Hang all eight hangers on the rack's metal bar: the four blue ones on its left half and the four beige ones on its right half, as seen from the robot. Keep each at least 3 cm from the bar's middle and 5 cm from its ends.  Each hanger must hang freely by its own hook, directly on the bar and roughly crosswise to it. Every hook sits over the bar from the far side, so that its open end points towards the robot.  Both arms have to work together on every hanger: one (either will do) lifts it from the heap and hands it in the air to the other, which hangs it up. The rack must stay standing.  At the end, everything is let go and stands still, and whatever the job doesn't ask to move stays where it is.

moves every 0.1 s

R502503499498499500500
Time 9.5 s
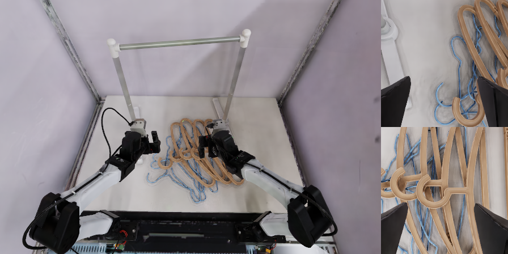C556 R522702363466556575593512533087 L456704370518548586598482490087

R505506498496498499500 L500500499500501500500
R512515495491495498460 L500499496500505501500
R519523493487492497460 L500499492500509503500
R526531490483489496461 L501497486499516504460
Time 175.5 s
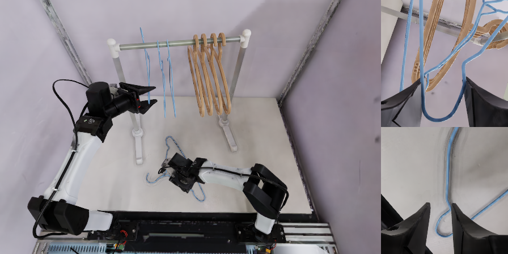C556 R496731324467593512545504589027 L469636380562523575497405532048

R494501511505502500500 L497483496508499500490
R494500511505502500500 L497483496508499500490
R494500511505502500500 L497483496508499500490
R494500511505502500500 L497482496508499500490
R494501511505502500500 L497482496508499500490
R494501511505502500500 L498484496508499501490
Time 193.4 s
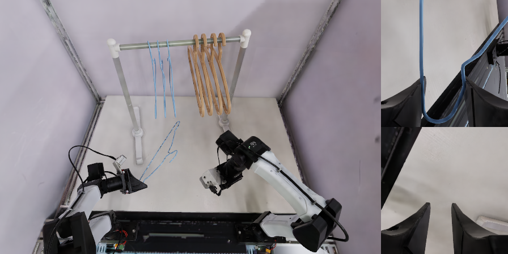C556 R536693318468594486446493584027 L452721324583538542551418473047

R508509502501506499500 L491480511489487478490
R508508503502506499500 L491479512489486478490
R508508503502505499500 L493474515488486479490
R509509503502505499500 L493469518488485479490
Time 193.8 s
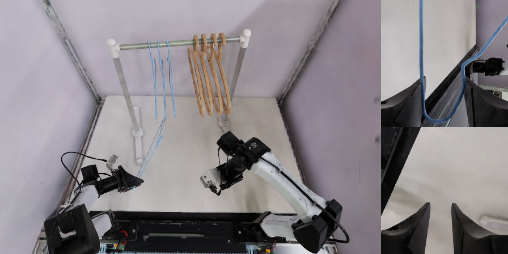C556 R537694319467594487449493586027 L449717327581530550539408493047

R509509503502505499500 L494461524488484480490
R509510503502506499500 L494455529488483481490
R508509503502506499500 L497452532489483482490
R508509504502505499500 L498452535489484484490
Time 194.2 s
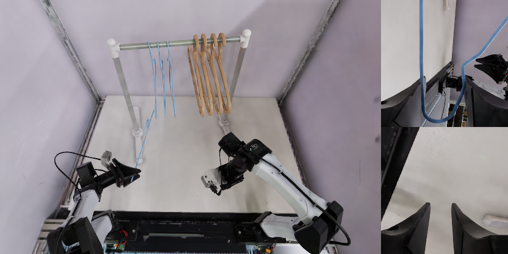C556 R538696319466593488451493587027 L449707334577524559523403509047

R508508504502505499500 L499457534489485487490
R508508504502505498500 L499456537491485490490
R508508503502505498500 L497452541494484493490
R508508503502505498500 L498446544497485494490
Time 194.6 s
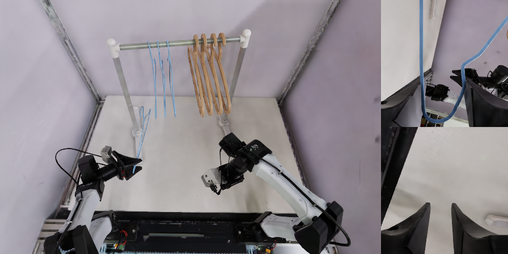C556 R538697319466593489453494588027 L451698341574525563511404525047

R508507503502504498500 L496455537499487496490
R508507503502504498500 L497456536500487497490
R509508503502505498500 L498457537499488497490
R509509503502505498500 L501453541499488497490
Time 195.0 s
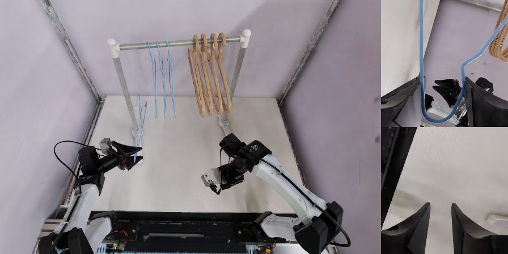C556 R539698319466593489455494589027 L452688349569525568505405530047

R509508503502505498500 L500458535500490498490
R509508504502505498500 L500460534500490498490
R509509504502505498500 L500460535500490498490
R510510504502506498500 L502455539500490497490
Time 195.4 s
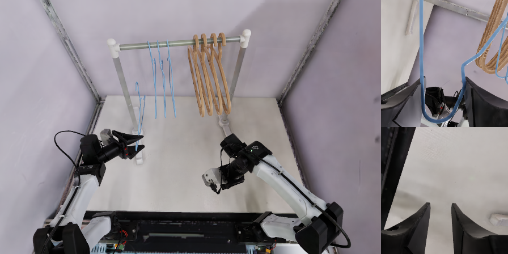C556 R539699319466593490457494590027 L454679357566526570501406534047

R509509503502505498500 L501459533501492498490
R510509503503506498500 L501459533502492498490
R510510504503506498500 L501459534502493499490
R511512504502507498500 L504454538502493499490
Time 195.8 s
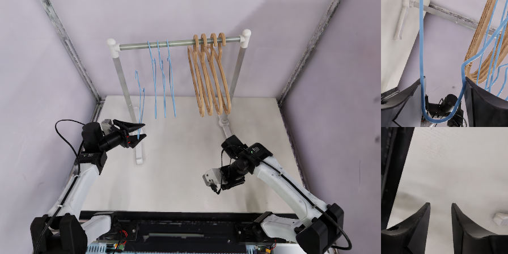C556 R540701319466593491460494592027 L456671366564527572498407537047

R510510504502506498500 L502459531503494499490
R511512505502507498500 L502457528503495499490
R513514505502508498500 L501456527501495499490
R513515505502509498500 L502456527501496499490
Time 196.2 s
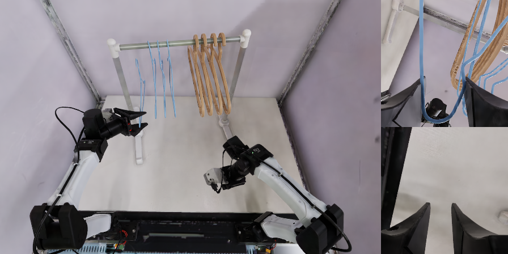C556 R542704320465594492465495594027 L457662374563528572497408538047

R513514505502508498500 L502452521501496500490
R511512505503507498500 L500452513500496500490
R510509504503506498500 L499451507500496500490
R508507503503505498500 L498451503501497500490
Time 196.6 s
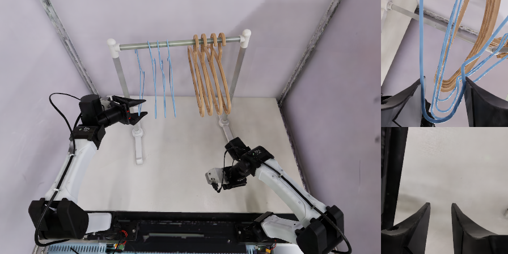C556 R544706320465594494469495595027 L458650378563529572496408540047

R507505503503504498500 L498454503503496500490
R507505503502503498500 L498457504505496500490
R507505502502503498500 L498462505506496500490
R507505502502502498500 L500464504509496501490
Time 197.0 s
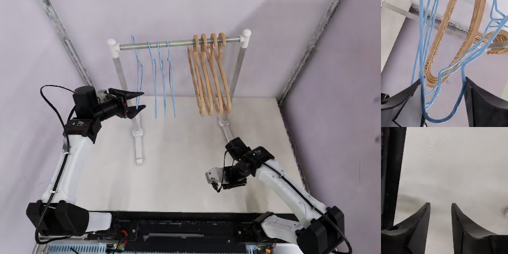C556 R544706321465594495470494595027 L458641378562528573496408539047

R507505502502502498500 L501466503510496501490
R507505502502502498500 L502467503511497501490
R507505502502502498500 L501468503511497501490
R507505502502502498500 L502470501511497501490
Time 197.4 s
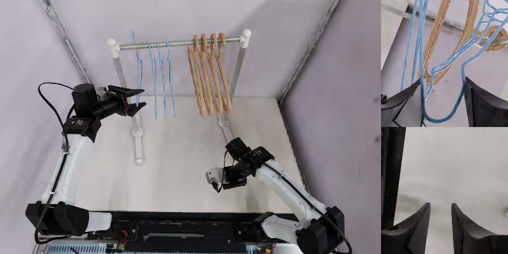C556 R544706321465594495471494595027 L459637378562526574496407536047

R506504502502502498500 L503474499511497501490
R504503502 L505477498511498500490
R502501501 L503476497511497500490
L502477497511497500490
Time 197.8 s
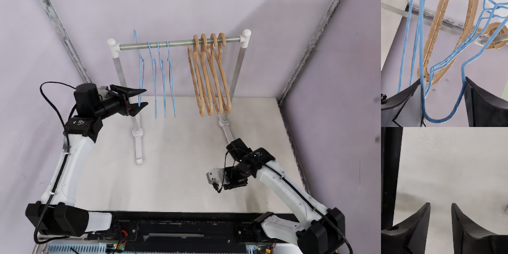C556 R545707321466594497471493596027 L461637377563525574497406535047

L502479496510497500490
L500479497510497500490
L499480498509497500490
L498479499509497500490
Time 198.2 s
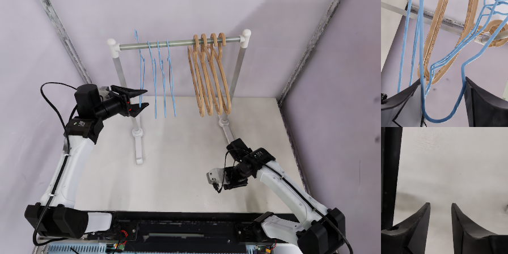C556 R545707321467594497472493596027 L462637376563525574498406534047

L498479499509497500490
L498479499509497500490
L498479500509497500490
L498479499509497500490
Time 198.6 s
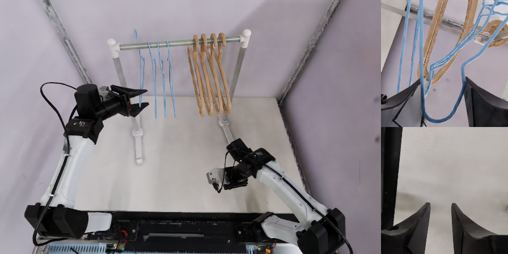C556 R546707321467594497472493596027 L462636377562525574498406533047

L498480499509497500490
L498482499508498499490
L498483500507498499490
L498485500507498500490
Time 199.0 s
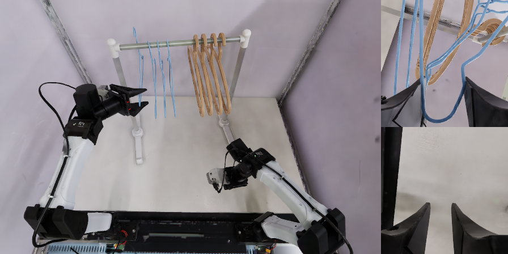C556 R546707321467594497472493596027 L462635376562523575497405531047

L499486500506498500490
L499486500506498500490
L498486500506498499490
L499486500506498499490
L499486500506498500490
L498487500506498500490
L498487499506498500490
L499487499506498500490
L498487499506498500490
L498487499506498500490
L499487499506499499490
L499487500505499499490
L499487500505499500490
L499487500505499500490
L499485500506498499490
L499482500506498499490
L499477500509498498490
L499470500511498498490
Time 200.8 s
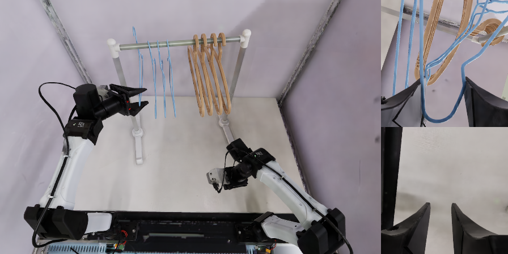C556 R546707321467594497472493596027 L462634377562522575497405531047

L501468498514498497490
L503468495515498497490
L506476491515498497490
L508485488514498497490
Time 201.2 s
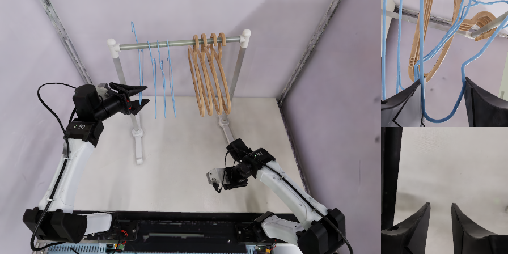C556 R546707321467594497472493596027 L464631375563515576495403524047

L507495489511498497490
L506499491510498497490
L504500494509498498490
L503500495508498498490
